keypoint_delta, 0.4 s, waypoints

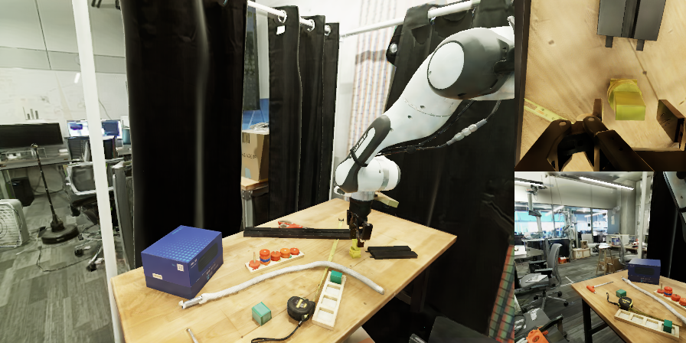R 347 471 816, 0 100 0, 10 0 -99, 51. Camera 532, -1 24 97, 100 2 0

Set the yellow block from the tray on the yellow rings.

R500458500497500530503499469
